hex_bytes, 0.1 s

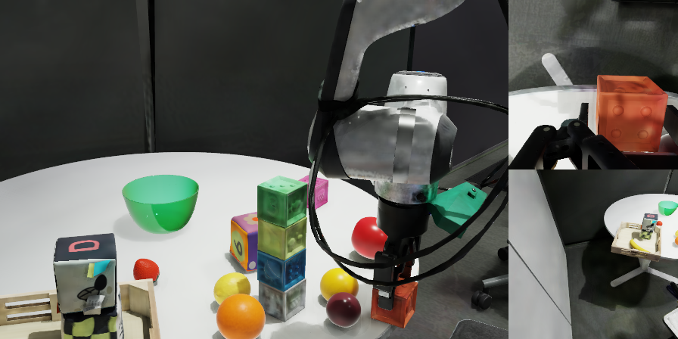R 217 530 850, 0 100 0, -52 0 -85, 72. Camera 568, 0 36 93, 100 0 0

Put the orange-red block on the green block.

7FC7FF7FE80A8017FFA41
